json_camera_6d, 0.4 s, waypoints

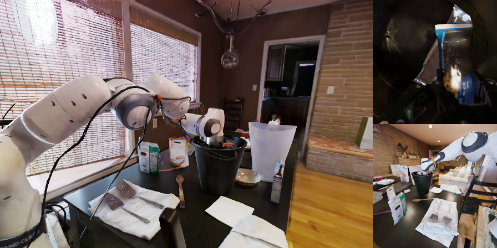R 135 263 956, -3 98 22, -22 21 -95, 42. Camera 556, 1 -98 -21
{"arm": {"position": [0.135, 0.263, 0.956], "rotation": [0.975, 0.074, -0.209, -0.220, 0.209, -0.953], "gripper": 0.042}}

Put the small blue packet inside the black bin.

{"arm": {"position": [0.153, 0.277, 0.974], "rotation": [0.977, 0.033, -0.209, -0.211, 0.256, -0.944], "gripper": 0.003}}
